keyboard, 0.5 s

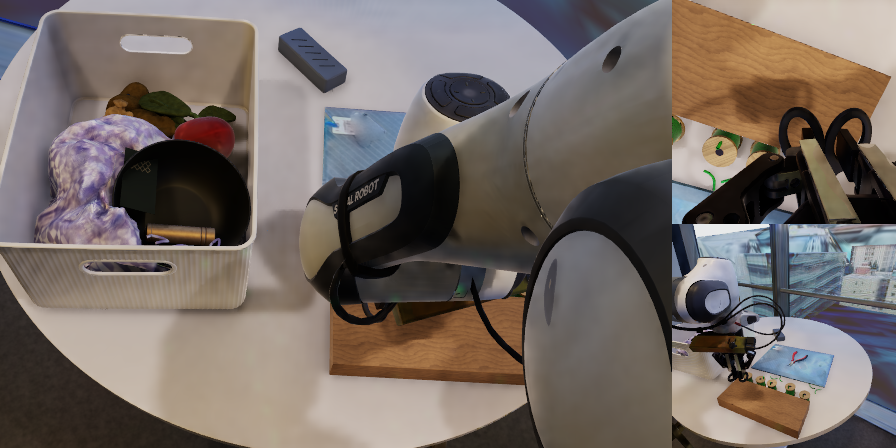R 157 734 398, 1 100 2, -95 1 -32, 19. Camera 847, 10 83 55, 99 -13 0

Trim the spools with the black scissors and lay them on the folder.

> d4 f1 w61 e4 x19
